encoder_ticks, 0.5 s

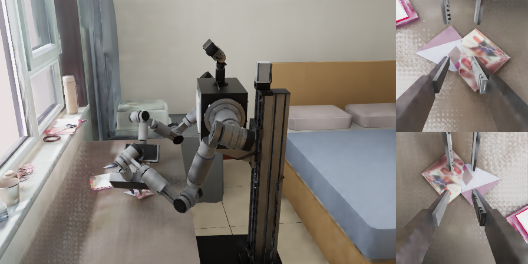R joints 137 -91 -117 -86 44 107 -37, 440 -42 41, 7 44 -89, 99 -15 1, 32. L joints -107 -105 122 -98 -33 98 53, 451 16 19, -9 -65 -76, -99 15 -1, 31. Torso joints 533. Base. Camera 262 1519 850, -5 -94 -34, -100 6 0
3608,1012,716,1072,2544,3264,1624,32,829,857,3433,939,1669,3163,2654,31,533,0,0,2048

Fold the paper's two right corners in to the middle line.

3679,972,671,1114,2498,3356,1663,32,827,856,3437,938,1676,3169,2644,31,533,0,0,2048
